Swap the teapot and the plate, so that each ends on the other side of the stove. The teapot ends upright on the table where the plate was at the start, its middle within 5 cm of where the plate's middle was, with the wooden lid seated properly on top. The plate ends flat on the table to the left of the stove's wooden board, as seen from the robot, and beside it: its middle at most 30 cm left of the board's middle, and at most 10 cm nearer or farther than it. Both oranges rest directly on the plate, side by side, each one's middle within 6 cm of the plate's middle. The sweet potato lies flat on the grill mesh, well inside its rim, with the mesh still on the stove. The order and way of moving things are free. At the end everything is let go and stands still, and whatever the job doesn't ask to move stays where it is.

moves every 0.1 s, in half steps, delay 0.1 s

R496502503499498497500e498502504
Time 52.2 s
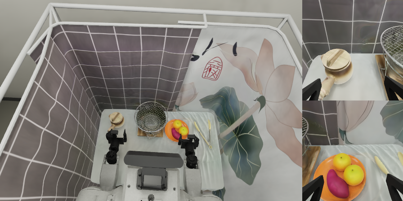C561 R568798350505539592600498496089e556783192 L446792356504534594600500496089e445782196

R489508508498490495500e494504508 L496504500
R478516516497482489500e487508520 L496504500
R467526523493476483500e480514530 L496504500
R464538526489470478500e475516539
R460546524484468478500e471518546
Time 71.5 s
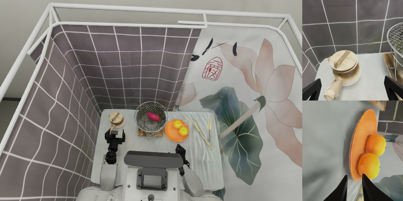C561 R557836340495550587498413550021e595776195 L442793357500532595599513496089e445782196

L464522508505506541500e493502505
L463526510505508546500e492502507
L466528509504510548500e492502507
L469532506502514551500e493502505
L473538504500516552500e493502505
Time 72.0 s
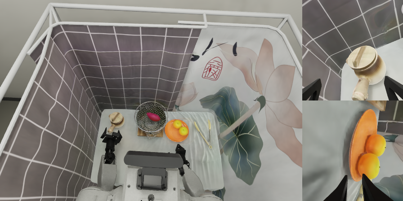C561 R557836340495550587498413549021e595776195 L433799358494525597585551492089e444783197

L477544501498518551500e492502507
L482548500494520549500e492502507
L483552498493520548500e493502505
L484552496490520545500e493502505
L486554493490520540500e493502505
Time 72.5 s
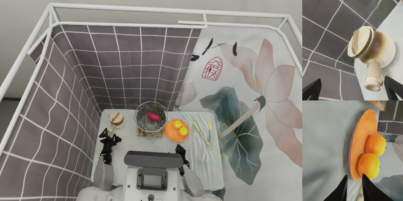C561 R557836340495550587498413549021e595776195 L428811358499527596551583477089e442783198

L487550491490518536500e494502503
L489548490489516530500e495502504
L491540491490512524500e495502504
L491530495492510519500e495502504
L495518497496506512500e496502503
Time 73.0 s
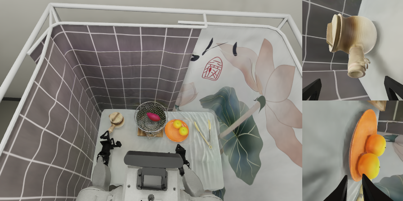C561 R557836340495550587498413549021e595776195 L425822355504536593522591464089e441783199

L496506500e498500504
hold
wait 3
R503514511 L501510519499500502486
R507526522 L503520538499500502486
R507534538 L504524556502500501493
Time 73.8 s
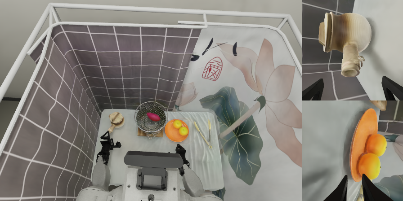C561 R558837341495550587497413549021e595777197 L425826356504538592518591462078e441784201

R503530547499498502500 L506522562
R495522547 L503518554
R497516544 L501514546
R497510532 L500510534
R496504520 L499508527
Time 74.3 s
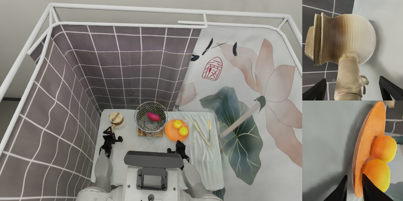C561 R559844351495550587496413550021e593781205 L426831369504537593518591463075e441788212

R494500511499500502479 L499504515500498500460
R495502504499500502479 L498502508500498500460
R496502503499500502492 L500502504500500500461
R497496505502500501495 L501502503500500500475
R499496506 L500502504500500500475
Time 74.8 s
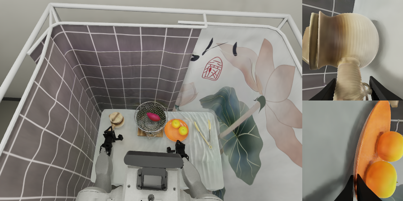C561 R559845353495551586496414551005e592782207 L426832371504537593518591463047e441789215

R499496506 L500502504500500500475
R498486504 L500492504
R498476504 L501480503
R496466503 L500468500
R499462502 L502456501
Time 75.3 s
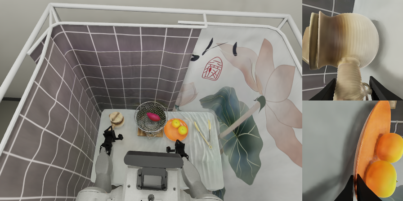C561 R558843353494551586497414551005e592782208 L426831372504538592518591462047e441789216

R503468499 L500452504
R506474501 L498452508506498501490
R506486501 L499458511509498500490
R503492499 L500462513510500498490
R503496499 L499470511510500498490
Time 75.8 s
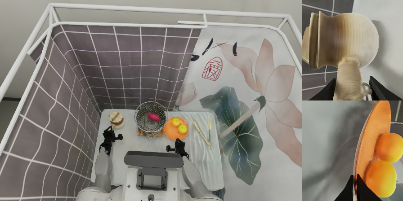C561 R557838354494551586498414551005e593782207 L426828370503542591518589458047e441789214

R503496499 L500472509507500499490
R504494500 L502472510507500499490
R504494500 L501470512509500500490
R504496502 L499474511507500499490
L501486507
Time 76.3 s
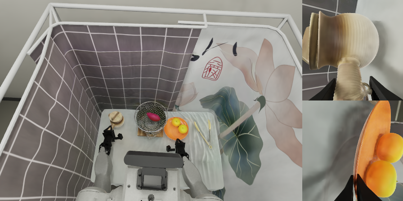C561 R557838353494551586498414551005e593781207 L426826371503540592518590460047e441789214

L500492504
L501496503
hold
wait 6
R500498482500494500496 L494500481500498500490
R499496463500488500496 L490498463
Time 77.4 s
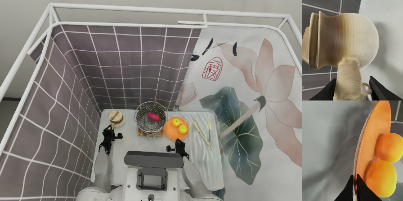C561 R558837353494550586498414550005e594781206 L426824371504539592518591461047e440789214

R499494443500482500496 L483502439500496500490
R497502428498478499496 L479508423498494499490
R496502435498480499496 L483514425
R494500434498480499496 L486512432498496499490
R488496428498478499496 L488504437500496500490
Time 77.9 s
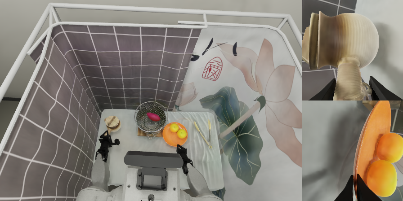C561 R557836340481550585490413549005e604773198 L421824358500539592519591462047e441785202

R485494422500476500496 L484498435
R493500449498484499496 L490504454
R487506448496486500496 L491508457498496499490
R478500443500482500496 L490504454e492478460
R468496429502478501496 L486500445500496500490e489472451
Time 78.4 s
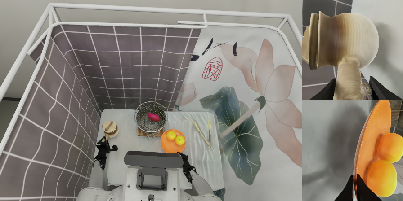C561 R556836327470551581482414548005e612764192 L418824348499538592519591463047e441781193

R479506446496486500496 L489508460
R477508449496488500496 L487512461
R464500449500484500496 L488504462500496500490
R451496438500480500496 L486500454
R441504437497482501496 L487504452497496501490
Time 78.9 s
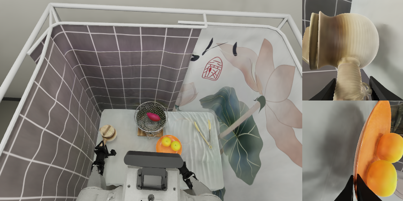C561 R548835314458549576476413543005e617758188 L415822339496537593521591465047e441776185

R439504448497484501496e512490502 L491510452
R437500456499484502496e511496508 L492506455498496499490
R433492478502486501496 L489502460
R432494491503488499496 L489502460
R427496497500488500496 L493504462
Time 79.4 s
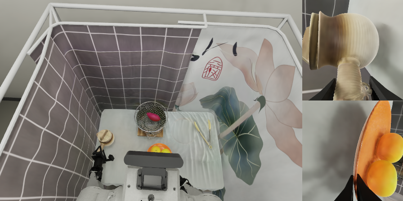C561 R533836301448551569470414541005e619756187 L412822330494538592522591464047e442771178

R420494505501490503496 L492504464500498500490
R420494514501490503496 L492504468
R423494522502490501496 L492504468498496499490
R428496530502492501496 L494504469
R429496535502494501496 L494502469
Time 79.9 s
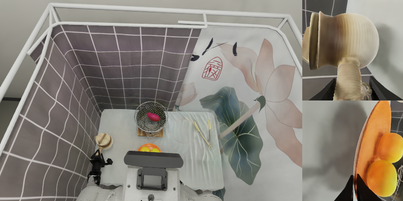C561 R514836302442551563466414537005e611765192 L410823323493538592522591464047e443767173

R428496537500494500496 L494504472
R455496526 L497504480
R456494531501496503496 L496504482500498500490
R447498535502494501496 L495502479
R435500545500492500496 L494502477
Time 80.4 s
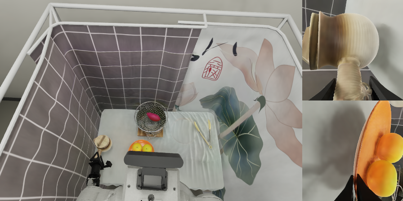C561 R501835309439550561465413536005e602773197 L409823319492538592522591464047e443765171

R455494533 L497504480
R454488537 L496504482
R449496541502496501496 L496502482500498500490
R439502547 L495502479
R460496538 L496504482
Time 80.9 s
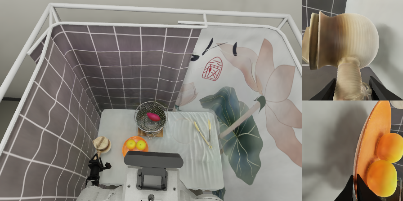C561 R490837318437551558462414535005e593781206 L408822316492537592523591465047e444763169

R459486539501498503496 L495504484
R451496542 L495502484
R443502551500496500496 L494502481497498501490
R459492539 L497504485e513494493
R459486539 L497504485e514494494
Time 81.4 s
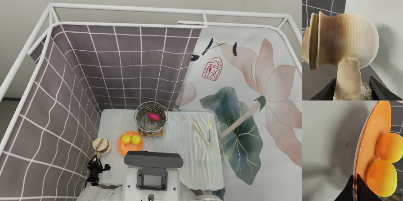C561 R479836329436551558462414534005e583787216 L407822314491538592523591465047e444762167

R455496546499496502496 L499506484
R447504553 L499506484
R462492541 L499504486
R461486543 L498504490
R457500547 L498502492
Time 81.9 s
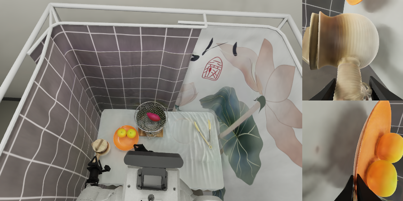C561 R471835340435550557462413533005e574791226 L407822312491539592523590464047e446761166

R453512554 L499502493
R451512562 L499502493
R451512562 L498504495
R467512537
R478516520
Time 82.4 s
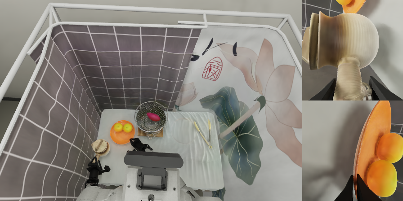C561 R462840353435550557462414533005e564793237 L407822311490539592523590464047e446761166

R481522515
R486528506
R489518503
R490502502
R490500502
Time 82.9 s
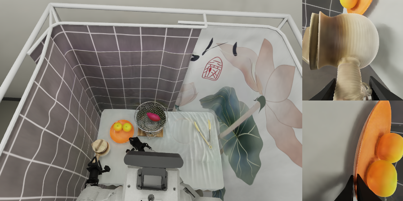C561 R461845356435551557462414534005e561793241 L407822311490539592523591464047e446761166

R491496500500498500514
R492494498500498500514
R505486487500498500511
R518484474
R528472465
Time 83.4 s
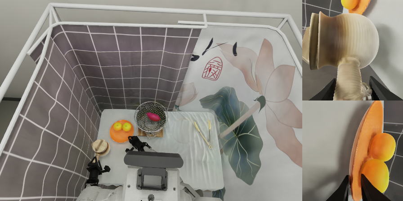C561 R460841356434548558464412532017e561793240 L407823311490539592523591464047e446761166

R539476457
R531470467
R519468476
R511474483
R507478486
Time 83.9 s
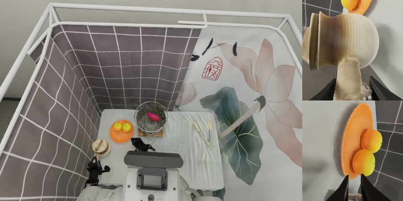C561 R467832350434549558463413531017e569792234 L407823311490539592523591464047e446761166

R506484485
R503494486
R504498488
R505500491
R506498489
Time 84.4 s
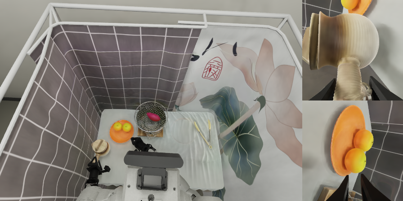C561 R467826349434548558464412531017e570792232 L407823311490539592523591464047e446761166

R504494488
R504494488
R503500490
R502506492
R501510494
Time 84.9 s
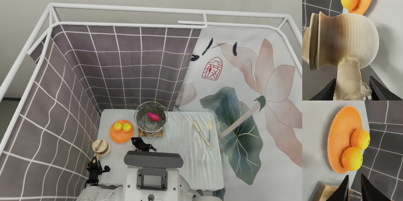C561 R468823349434548558464412531017e571792232 L407823311490539592523590464047e446761166

R501510494
R501510494
R500506496
R500504496
hold
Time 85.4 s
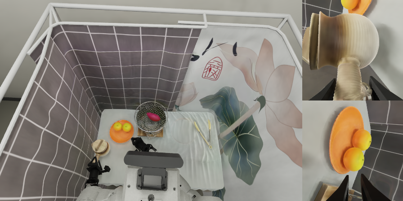C561 R468824348434549557463413532017e571792231 L407823311490539592523590464047e446761166

hold
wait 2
R523490492499506506540 L518500500500504500490
R542480484496512512540 L536500501500510500490
R562476476495516513528 L554498501501518498490
R564476473496518516508 L562496503501522498490
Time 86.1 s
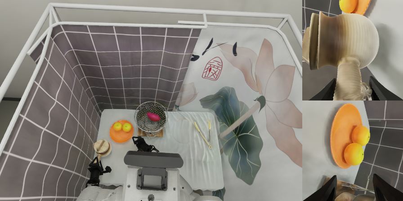C561 R473822346434547559469412536054e574791227 L411823311494539592522590463047e446760165

R564472473496518516500 L560492507502520501490
R541486479497512510500 L536492505502512501490
R540484480497510510500 L545494505502516501490
R555476482497514514500 L561494505502520501490e496498498
R568466482499520515500 L577494504500526500490e496500500
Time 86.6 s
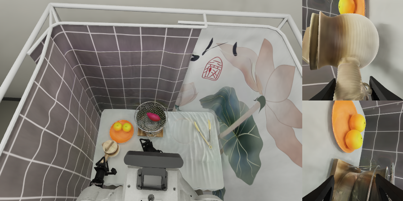C561 R487816341437541566485410541059e580787214 L424823311508539592515591461047e443758164

R544486480497512510500 L554494504501516498490
R541488479496512512500 L550496504501516498490
R554478483495516513500 L559496504500520500490
R569466485497518514500 L576496506500526500490
R542482484497510510500 L555494507500518500490e501508507
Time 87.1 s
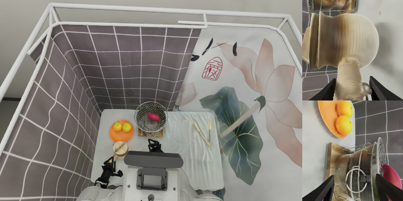C561 R501810338442535573502411545059e583783202 L440823311525539589508591458047e441758164

R544486485497512510500 L549492510502516501490e504510509
R554478488497516514500 L558492510503518499490
R570470487496520516500 L579494508501526498490
R539484487497512510500 L557494508501518498490
R536488487497510510500 L546494511500516500490e498514512
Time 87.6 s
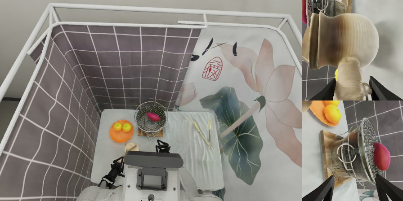C561 R515804335448531579518413546059e586778193 L456823311542538582500591458047e439760166

R547480493498512512500 L556494509502518501490e498516517
R562474494498516512500 L579492510501526498490
R535486489498510508500 L559490509502518496490
R530488491498508508500 L547494509503516499490
R539484496497510510500 L554496508502518501490
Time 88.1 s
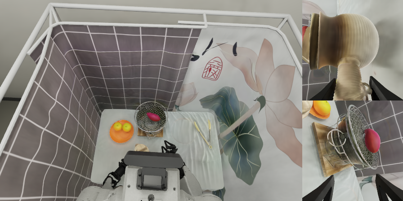C561 R526800333453528583530416546059e588774186 L470823312555538574493591459047e437763170

R551478498499514511500 L578496507500524500490
R530486495498510508500 L557494508501518498490
R526492493496508507500 L547496509501516498490
R535486498498510508500 L557500508500520500490
R544482498500512509500 L580500504498526499490
